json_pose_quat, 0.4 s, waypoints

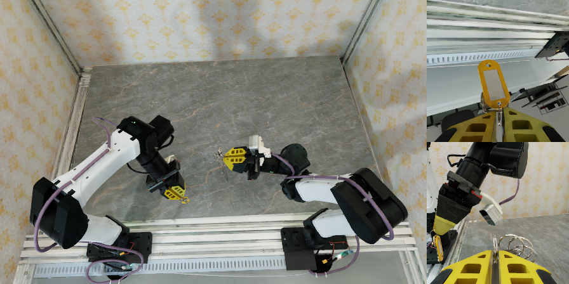R 192 -39 214, 12 99 10, 99 -11 -4, 3. L 101 99 182, -48 -50 -72, 36 -86 36, 3. Camera -170 -3 975, 48 0 -88, -3 -100 -2
{"right": {"position": [0.192, -0.039, 0.214], "rotation": [0.504, -0.510, -0.436, -0.544], "gripper": 0.003}, "left": {"position": [0.101, 0.099, 0.182], "rotation": [0.231, 0.921, 0.121, -0.290], "gripper": 0.003}}

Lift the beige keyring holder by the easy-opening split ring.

{"right": {"position": [0.165, -0.018, 0.220], "rotation": [0.476, -0.374, -0.553, -0.572], "gripper": 0.000}, "left": {"position": [0.100, 0.099, 0.182], "rotation": [0.230, 0.921, 0.120, -0.291], "gripper": 0.000}}
